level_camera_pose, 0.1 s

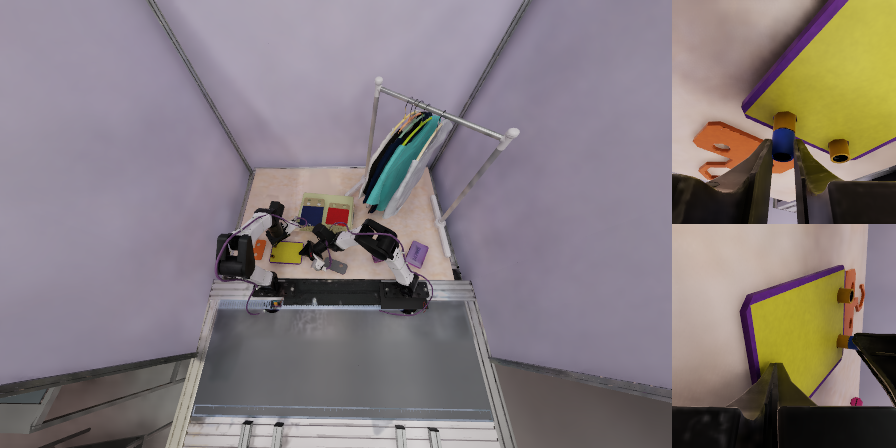R -203 943 336, -81 44 -40, -52 -85 12, 0. L -339 914 384, -8 100 1, 56 5 -82, 16. Camera 962, -3 88 47, 100 3 0
R449736334419544460448415512000 L415729346492600501556505418016

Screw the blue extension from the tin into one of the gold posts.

R450738334420546460446417514000 L416730345493600500502500400000
